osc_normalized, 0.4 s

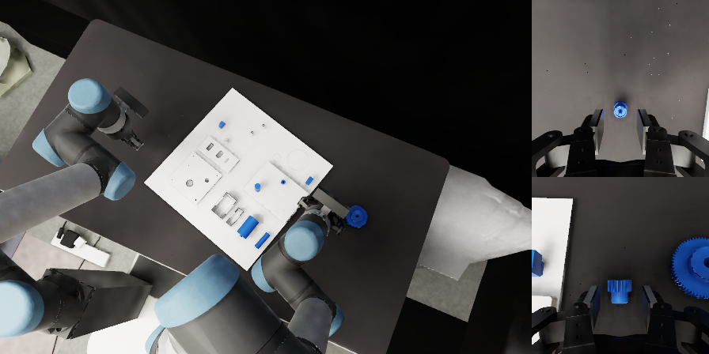R 505 -312 31, 48 -13 -87, -26 -97 0, 36. L 471 259 53, 0 0 -100, -30 -96 0, 30. Camera 269 -231 1130, 22 9 -97, 39 -92 0

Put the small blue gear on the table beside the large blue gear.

[0.009, -0.003, -0.015, 0.000, 0.000, 0.000, 0.15, 0.000, 0.000, 0.000, 0.000, 0.000, 0.000, 0.29]
